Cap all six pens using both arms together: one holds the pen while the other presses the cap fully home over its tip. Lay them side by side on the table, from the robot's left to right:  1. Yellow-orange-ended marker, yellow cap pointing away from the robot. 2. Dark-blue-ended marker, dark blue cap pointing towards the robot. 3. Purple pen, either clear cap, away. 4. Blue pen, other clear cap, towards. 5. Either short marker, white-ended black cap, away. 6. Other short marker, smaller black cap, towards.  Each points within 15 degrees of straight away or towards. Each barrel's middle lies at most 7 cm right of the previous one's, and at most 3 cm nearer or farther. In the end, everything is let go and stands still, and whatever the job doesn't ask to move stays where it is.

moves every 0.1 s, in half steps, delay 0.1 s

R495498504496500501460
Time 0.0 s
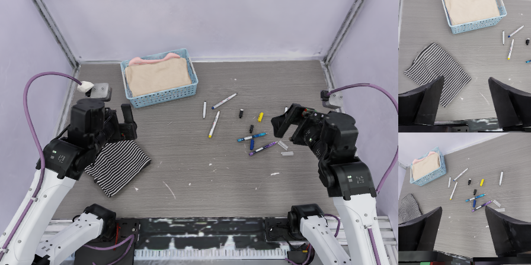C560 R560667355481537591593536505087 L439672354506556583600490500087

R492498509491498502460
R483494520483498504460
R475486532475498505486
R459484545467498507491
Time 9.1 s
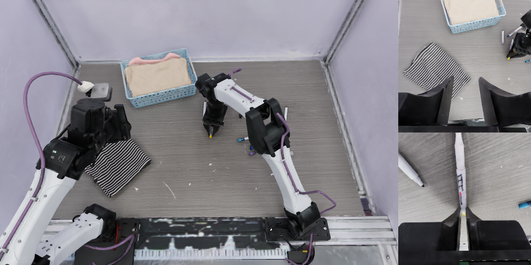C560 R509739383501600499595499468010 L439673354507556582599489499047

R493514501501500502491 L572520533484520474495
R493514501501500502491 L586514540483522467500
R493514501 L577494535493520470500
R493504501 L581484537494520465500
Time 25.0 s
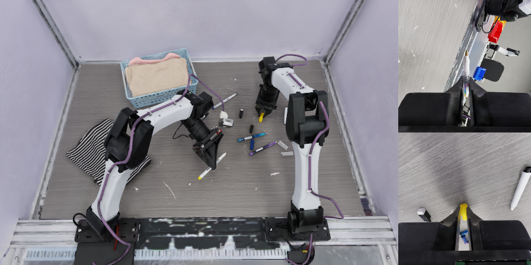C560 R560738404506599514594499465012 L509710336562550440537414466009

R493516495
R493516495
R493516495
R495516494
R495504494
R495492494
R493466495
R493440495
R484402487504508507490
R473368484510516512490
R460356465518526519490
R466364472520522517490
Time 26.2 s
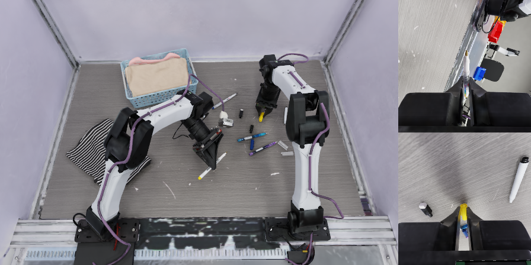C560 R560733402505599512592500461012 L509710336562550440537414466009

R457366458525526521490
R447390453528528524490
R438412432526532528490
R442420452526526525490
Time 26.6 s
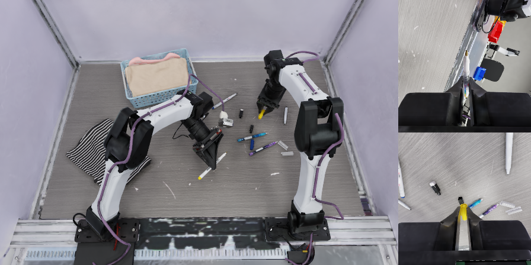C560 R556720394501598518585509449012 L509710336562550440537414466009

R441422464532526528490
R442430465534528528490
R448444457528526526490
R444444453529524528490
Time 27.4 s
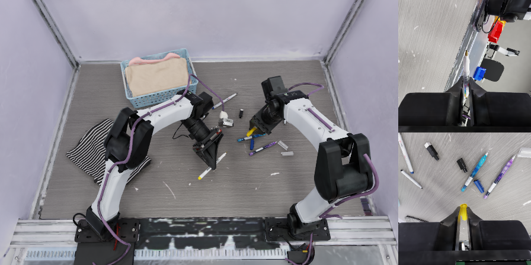C560 R544715372489594533566532432012 L509710336562550440537414466009

R446466454523516528490
R449468464521512522490
R455468475518510519490
R460468481517508514490
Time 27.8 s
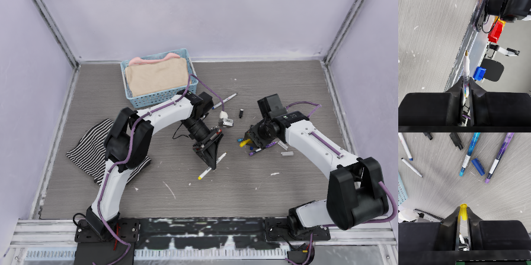C560 R538715362483591539557541429012 L509710336562550440537414466009

R474470491516506510490
R478468495515504508490
R479468500515502506490
R479470497514502504490
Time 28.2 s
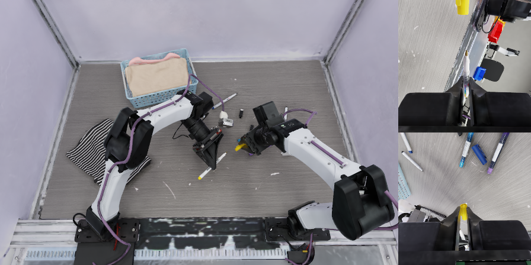C560 R534715359481589541554545428012 L509710336562550440537414466009

R480470498513500502490
R483470499511500504490
R485470497511500504490
R482470494511500504490
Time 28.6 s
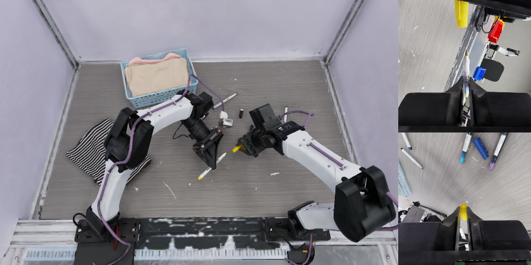C560 R532715357481589542553545428012 L509710336562550440537414466009

R485470494513500502490
R490472498511500501490
R494472502510500502490
R495474504510500502490
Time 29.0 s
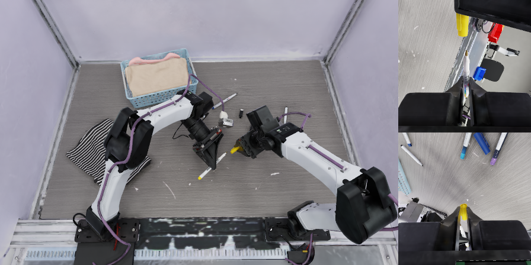C560 R530714356481589542553546429012 L509710336562550440537414466009

R495474504510498502490
R495474504510498502490
R495476504510498502490
R497482503507498502490
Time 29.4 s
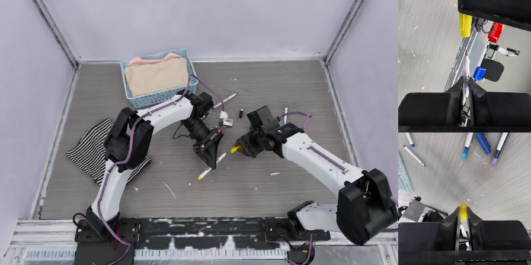C560 R530713356480588544552547429012 L509710336562550440537414466009

R497490503
R497496503
R498498501
R500498503
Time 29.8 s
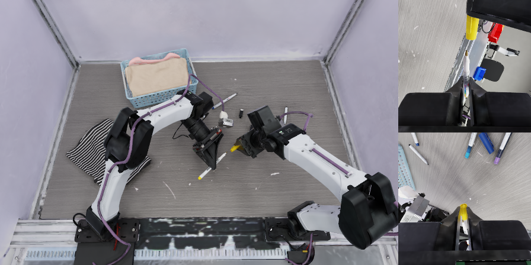C560 R530712356480587546552549431012 L509710336562550440537414466009

R500498503
R500498503
R500498503
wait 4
L502500499
L503500495
L505500493500502500492
R497498503 L506498492
R497498503 L508496494
R497498503 L506496495
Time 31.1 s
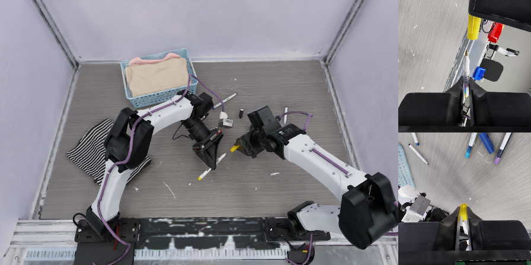C560 R530711356480586546553549431012 L509711336562550440537414466009

L505498496
L504498499
L504498499
L504498499
L503498500
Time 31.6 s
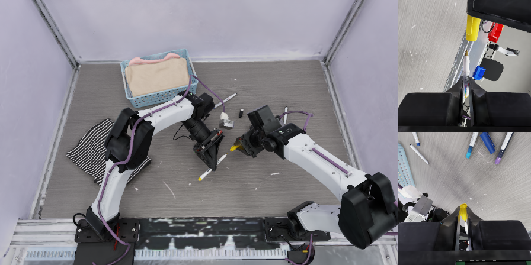C560 R530711357480586546553549431012 L510711335562550440537414466009

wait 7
L500498500
L500498500
L500496500
hold
hold
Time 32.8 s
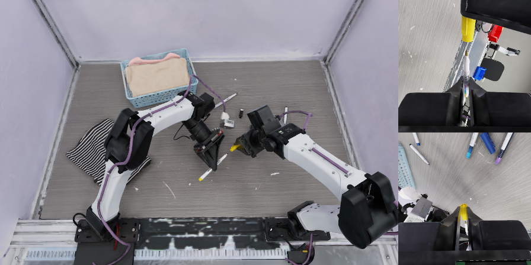C560 R530711357480586546553549431012 L510710335562550440536414465009

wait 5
R495500494500498500490
R489500491500494500490
R489500491
R484500487500494500490
R483500486500492500490
R483500486500492500490
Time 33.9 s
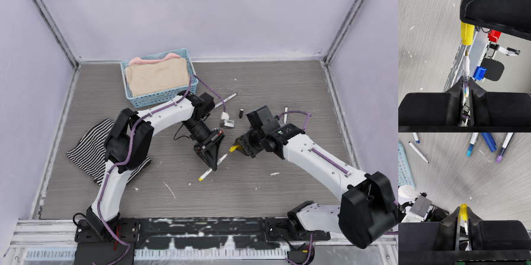C560 R529711356479586546554549432012 L510710335562550440536414465009

R484500487500492500490
R483500486500492500490
R483500486500492500490
R487500488500494500490
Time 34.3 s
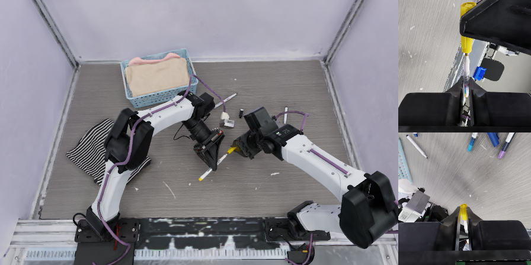C560 R527711355477586545556549433012 L510710335562550440536414465009

R491500492
R495500494
R496500495
R496500495
R496500495
R496500495
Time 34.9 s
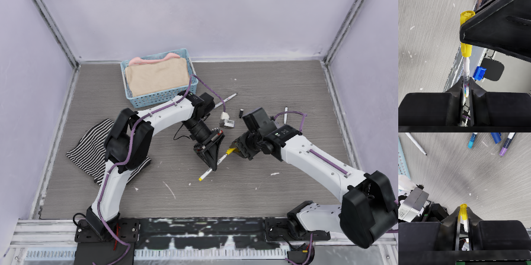C560 R526711354477586545557549434012 L510710335562550440536414465009

R497500497
hold
hold
hold
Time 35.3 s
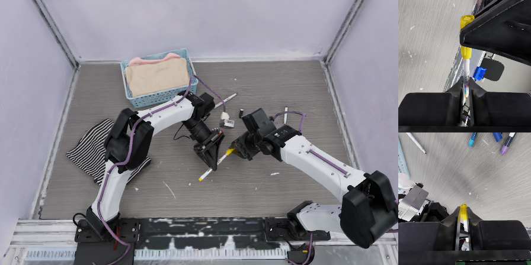C560 R525711353476586545557549435012 L510710335562550440537414465009

R496500495500498500490
R491500492500496500490
R487500488500494500490
R487500488500494500490
R487500488500494500490
R487500488500494500490
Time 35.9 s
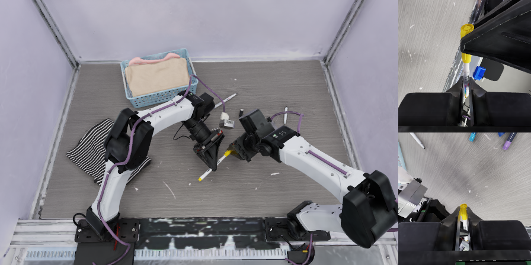C560 R524711352475586544559549436012 L510710335562551440537414466009

R487500488500494500490
R488500489500494500490
R488500489500494500490
R487500488500494500490
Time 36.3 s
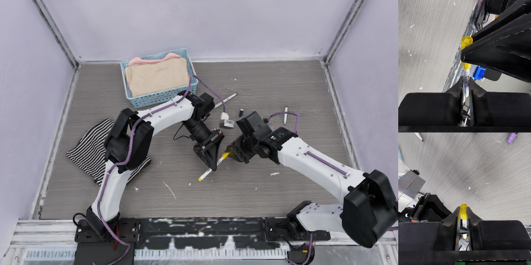C560 R522711350473586543561549439012 L510710335562551440537414466009

R487500488500494500490 L504500505503500497492
R488500486498494501490 L505498506505500496492
R487500485497494503490 L508498509505500493492
R486500483495492504490 L509498511505500493492
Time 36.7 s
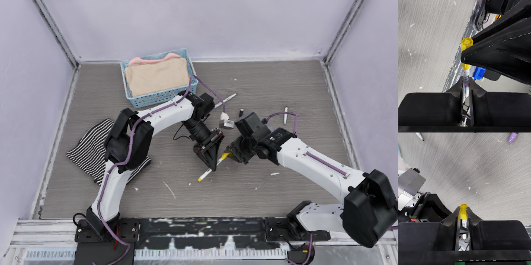C560 R521711350474586544562549439012 L510710334561551440538414466009

R486502480493492504490 L510498512506500492492
R485500479491492505490 L512498514508500491492
R482502476491490505490 L513498515509500489492
R481502474490490506490 L514498517509500489492
R481502471490488506490 L514498517509500489492
R480502470488488508490 L515496518510500487492
R479502468488488508490 L517496520511500485492
R477502464486486509490 L518496521511500485492
R476502463486486509490 L521496522513500484492
R475502461485484510490 L522496523514500483492
R475502461485484510490 L522496523513500484492
R475502461485486510490 L522496523513500484492
R475502461485486510490 L522496523513500484492
R475502461485486510490 L522496523513500484492
R476502463486486509490 L522496523513500484492
R476502463486486509490 L522496523513500484492
R477502464486486509490 L521496522513500484492
R477502464486486509490 L522496523513500484492
R479502466486486509490 L521496522513500484492
R479502466486486509490 L521496522513500484492
R479502466486486509490 L522496520513500484492
R482504466486488509490 L522496520513500484492
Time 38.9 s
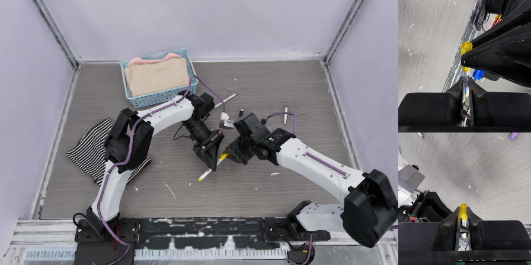C560 R520711349473586543563549440012 L510710335561551440538414465009

R484504469488488508490 L521496519511500485492
R484504469488488508490 L520496520511500485492
R483504470488488508490 L520496520511500485492
R484504469488488508490 L520496520511500485492
R484504469488488508490 L520496520511500485492
R484504469488488508490 L521496519511500485492
R483504470488488508490 L521496519511500485492
R483504470488488508490 L521496519511500485492
R484504469488488508490 L520496520511500485492
R484504469488488508490 L520496520511500485492
R488502476490490506490 L516498516508500488492
R490502482493492504490 L513498510508500491492
R497502490494496502490 L510500505505502493492
R503502497497500500490 L504500499500502497492
R507500505499502498490 L503500497
R511500509502504499490 L499500496498502501492
R509502508 L499502496
R507502505500502500490 L500502497
R507502505499502498514
R508502506499502498513
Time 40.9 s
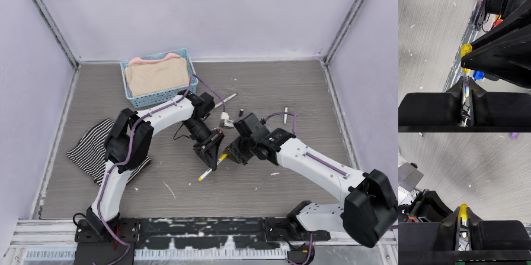C560 R520711349473586543563549440013 L510710335561551440538414465009

R507502505499502498512
R517502514503506495500 L494506490494500502492
R529492522508510491500 L486512483491500508492
R532482520509512492500 L486512483491500508492
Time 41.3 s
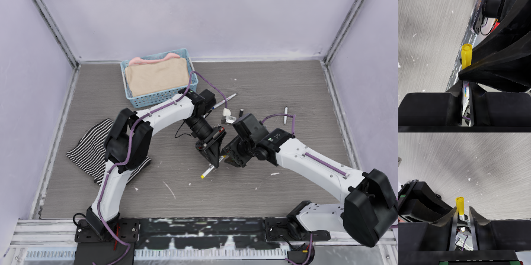C560 R518711346468587538564549440024 L512708337564551442534414462009

R536458512509510492500 L486512483491500508492
R541434508509510492500 L488510486494500508492
R538414523509512489500 L488506489496500508492
R535408538510514487500 L488504495498498510492
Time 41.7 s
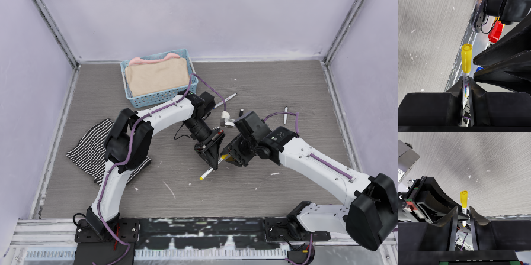C560 R519705345468587538564549441024 L511710335563550441535414464009

R535426544506514482500 L488502495499498511492
R533452558501516476512 L482502497503496516492
R531472571500518472512 L477500498505494522492
R526476583498518470509 L472500498506494526492
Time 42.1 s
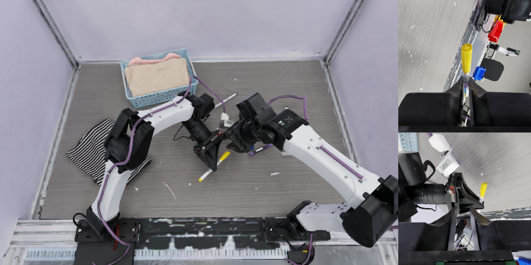C560 R518691351470586541563550441031 L510711334561551440538414466009

R523484593501518470500 L467498501510490531492
R523492598504518471500 L461498504511488535492
R524502600504518471500 L456502503512486539492
R523516601504518471500 L455504509515484540492
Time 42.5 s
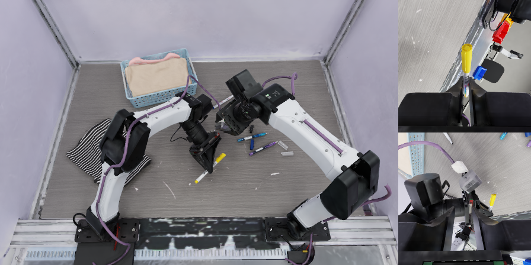C560 R515687364479589540564544437035 L506711333557559442548419466009

R524520603504518471500 L452508509516482541492
R524526603504518471500 L451510510518482543492
R527532600505516472500 L453510513518480543492
R529538599505516472500 L455512517519478541492
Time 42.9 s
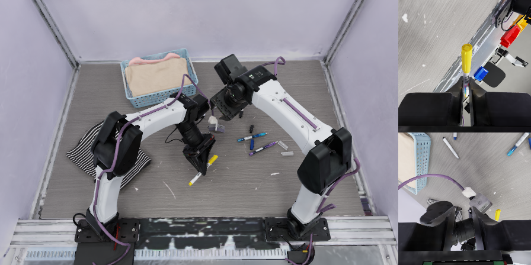C560 R512690377487591540565538434035 L500711332549569448562430466009

R532544596505516472500 L453514519521478540492
R532548596505516472500 L451514520521476540492
R535554594505516472500 L451514523522476539492
R538558591505516472500 L453514524524474537492
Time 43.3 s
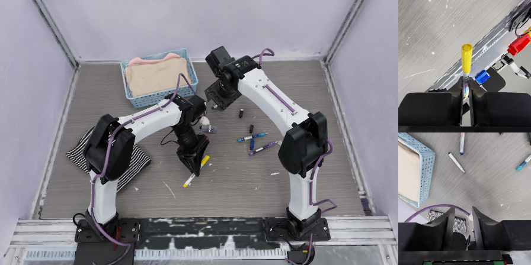C560 R510696390495592540566533432035 L494712331541579455575443467009

R541562586505516472500 L451516526524474537492
R543564584505514472500 L451516528525472536492
R544566580505514472500 L449516530525472536492
R546568579505514472500 L446520532527470535492
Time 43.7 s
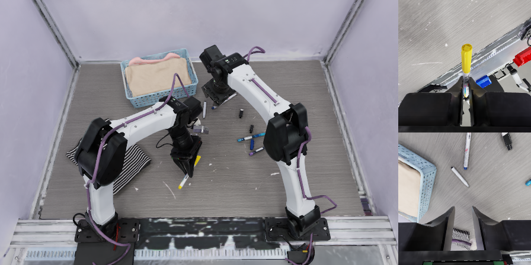C560 R509707401502592539566528430035 L489714331532587463585457471009

R549572574505514472500 L445520534528468536492
R551568567505514472500 L447520534528470534492
R554568561504514473500 L443522538531466537492
R555566559505514475500 L437526540535462538492
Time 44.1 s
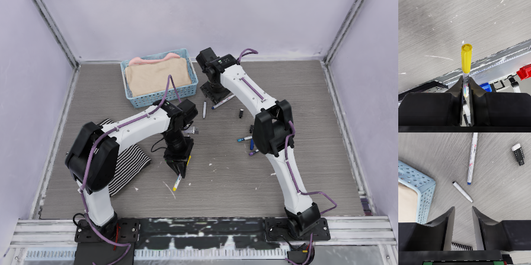C560 R508718410508592538566524429035 L482716331522594473593471477009

R554554549506512476500 L430534541536458540492
R554544536505512478500 L431538542538458539492
R550522528507510481500 L447530542534466531492
R544506528510510484500 L460532542531472524492
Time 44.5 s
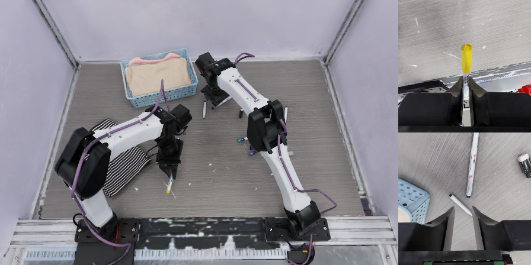C560 R510728413513592536566519427035 L473721332510598485599488489009

R543498526510508487500 L470532541528476518492
R543498526510508487500 L471532537526480515492
R543498526510508487500 L474528535524482513492
R542498525510510487500 L480520538523484512492
